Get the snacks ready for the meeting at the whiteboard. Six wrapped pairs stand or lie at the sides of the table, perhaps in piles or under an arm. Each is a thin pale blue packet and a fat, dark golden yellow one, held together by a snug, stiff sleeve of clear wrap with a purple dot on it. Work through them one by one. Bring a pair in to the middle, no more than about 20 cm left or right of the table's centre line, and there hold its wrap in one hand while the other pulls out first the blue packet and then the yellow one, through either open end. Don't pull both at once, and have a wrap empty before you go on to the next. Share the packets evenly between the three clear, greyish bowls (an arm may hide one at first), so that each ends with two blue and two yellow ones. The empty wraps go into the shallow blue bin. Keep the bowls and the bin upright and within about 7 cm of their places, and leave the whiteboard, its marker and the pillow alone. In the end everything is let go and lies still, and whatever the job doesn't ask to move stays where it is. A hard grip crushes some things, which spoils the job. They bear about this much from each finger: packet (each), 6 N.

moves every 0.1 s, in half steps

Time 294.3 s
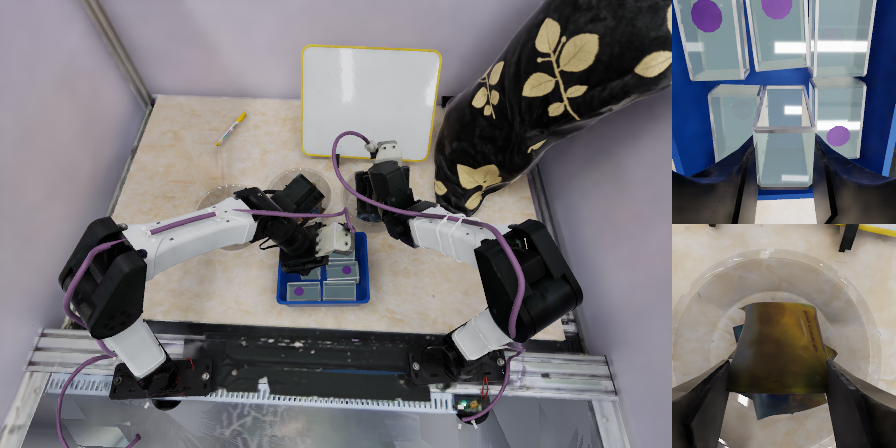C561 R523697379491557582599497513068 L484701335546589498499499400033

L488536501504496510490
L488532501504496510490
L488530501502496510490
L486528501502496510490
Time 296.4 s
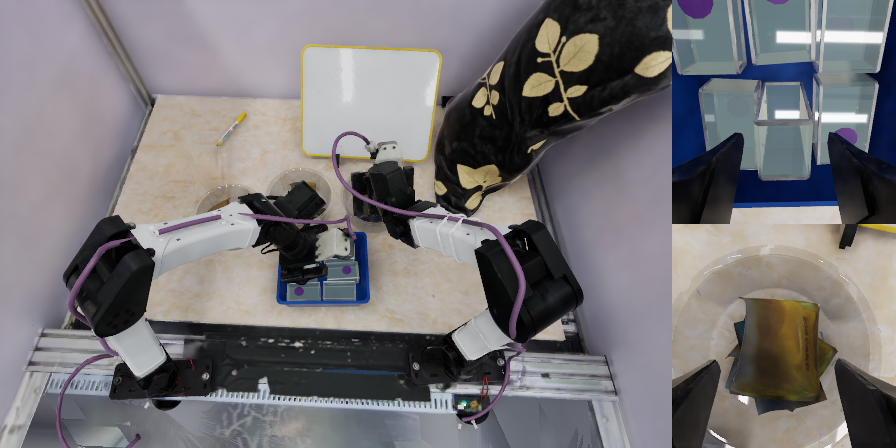C561 R523697379491558581599497513086 L482705336542591500500500400063

R508434464 L484410495
R510420455 L473400487
R521434441 L450416464
R533456428 L433438445
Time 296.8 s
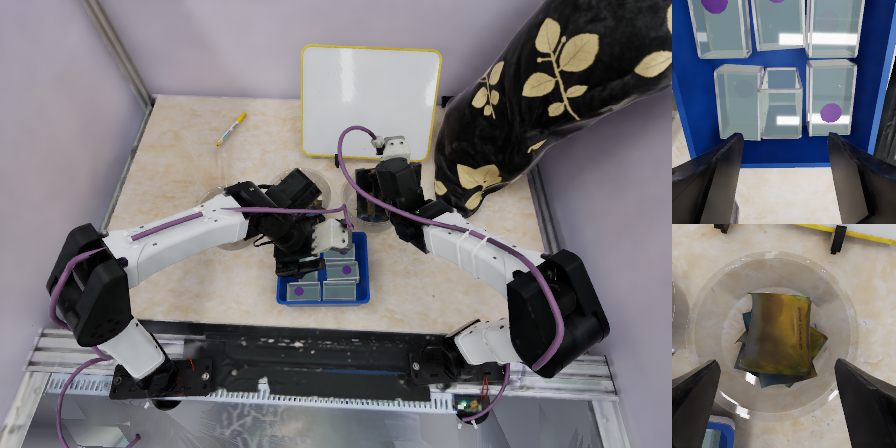C561 R525685373488554583599500514086 L480693334544590502500502400063

R542478422 L423460436
R539504430494502494500 L431482443496500504500
R537522434492502492500 L442492451494500504500
R531526444492502492500 L450496458494500504500
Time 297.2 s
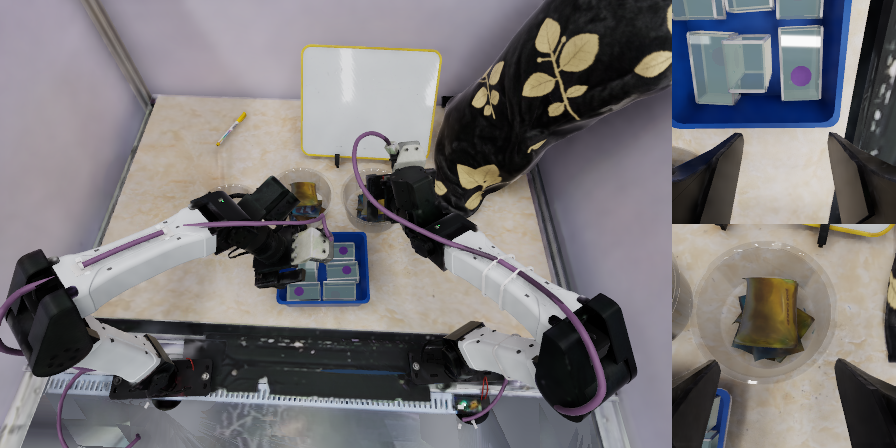C561 R529681366488553584599501514086 L472690327544590502500502400063

R530524447492502492500 L450498458494500504500
R528516453494502494500 L454494462
R524516459494502494500 L461492470
R522520463494502494500 L465496474
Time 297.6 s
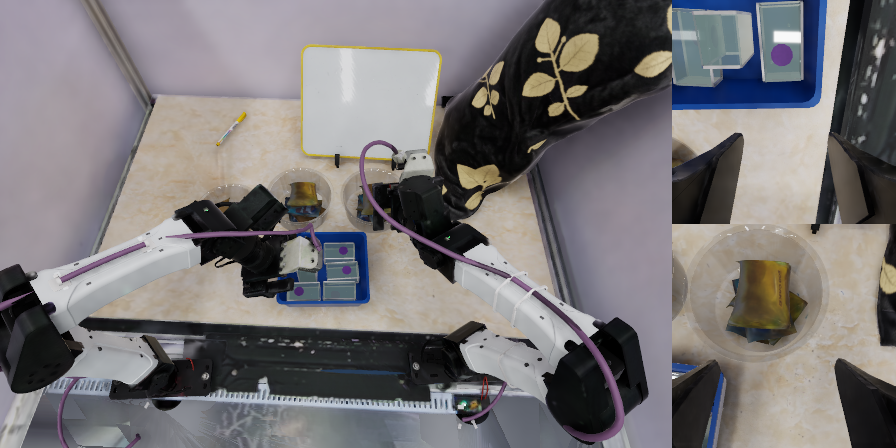C561 R532680361488553584599500514086 L468689322543590502500502400063

R520524467494502492500 L469500475
R519524469494502492500 L469500477
R519522471494500494500 L471500477
R519520471494500494500 L471498479
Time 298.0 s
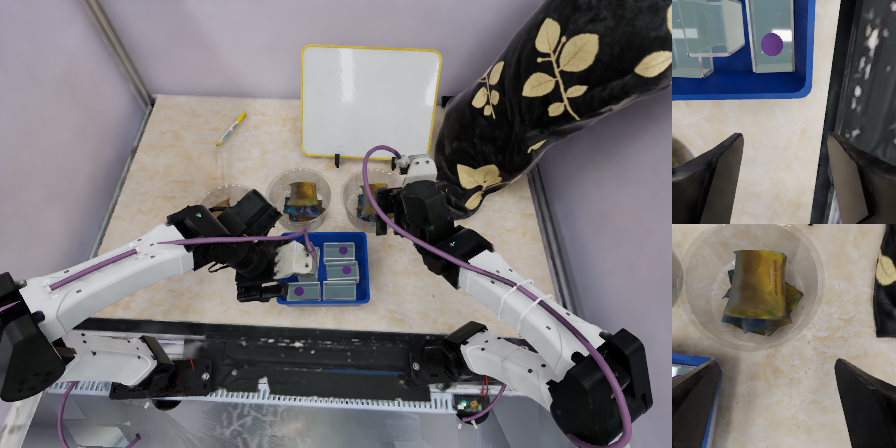C561 R533681359489553584599500514086 L466689320543590501500501400063

R517520473494500494500 L473498481
R513522477494500494500 L477498485
R511524481494500494500 L481500489
R509524484494500494500 L484500491
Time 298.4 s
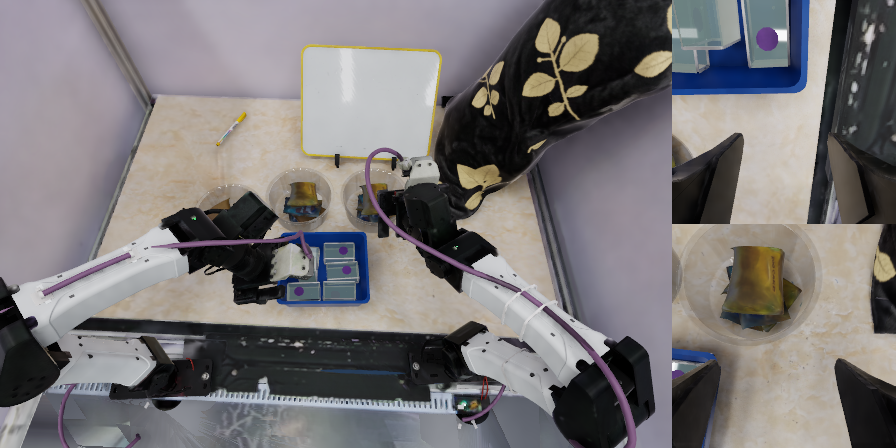C561 R534680357489553584599500514086 L464689319543590502500502400063

R509522486494500494500 L484500491
R509520486496500494500 L486500493
R507518488496500496500 L490500494
R506510492 L496500496
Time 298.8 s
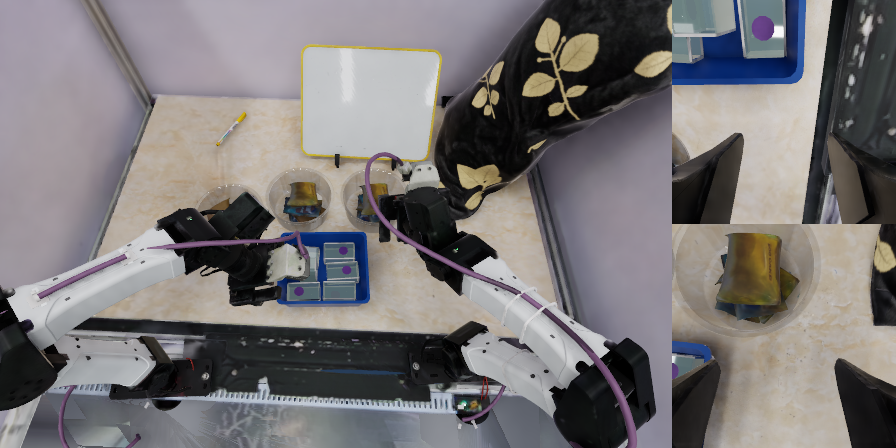C561 R535683356489555583599499514086 L462689318542591501501501400063

R502502498
hold
hold
hold
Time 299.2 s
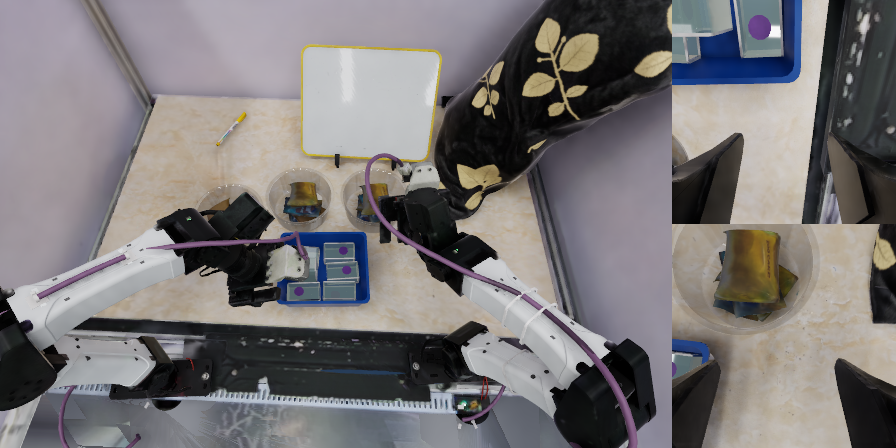C561 R535683355490556582599498513086 L462689318542591500500500400063

hold
hold
hold
hold
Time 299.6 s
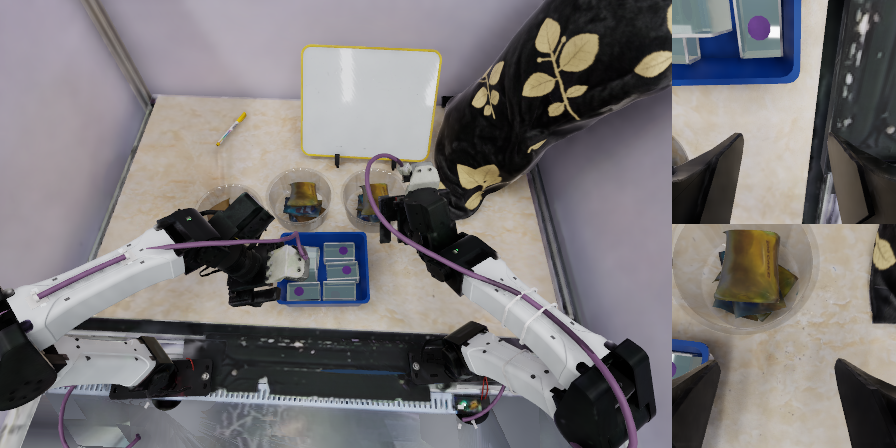C561 R535683355490556582599498513086 L462689318542591500500500400063

hold
hold
hold
hold
